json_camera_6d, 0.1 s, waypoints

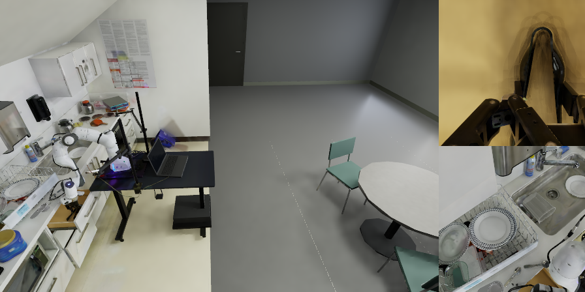R -1331 606 2130, -19 82 54, 98 13 15, 46. Camera 1553, 0 -83 -56
{"arm": {"position": [-1.331, 0.606, 2.130], "rotation": [-0.056, -0.558, 0.828, 0.979, 0.131, 0.154], "gripper": 0.046}}

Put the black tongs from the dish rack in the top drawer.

{"arm": {"position": [-1.331, 0.606, 2.130], "rotation": [-0.041, -0.555, 0.831, 0.979, 0.144, 0.144], "gripper": 0.075}}
